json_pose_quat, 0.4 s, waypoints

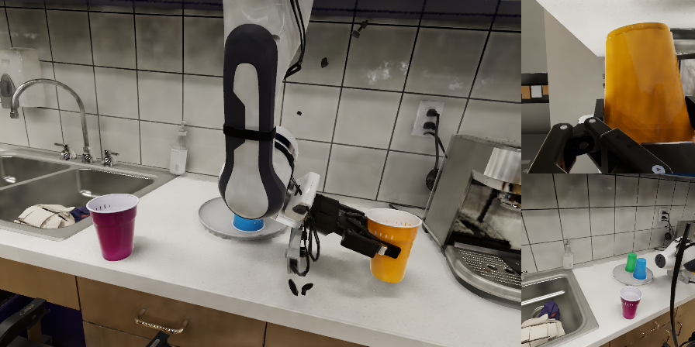R 454 -447 235, 0 -97 -23, 100 0 -2, 76. Camera -15 -265 476, 94 16 -29, 20 -98 9
{"arm": {"position": [0.454, -0.447, 0.235], "rotation": [0.434, 0.549, 0.560, -0.444], "gripper": 0.076}}

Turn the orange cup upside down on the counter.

{"arm": {"rotation": [0.435, 0.542, 0.558, -0.453]}}
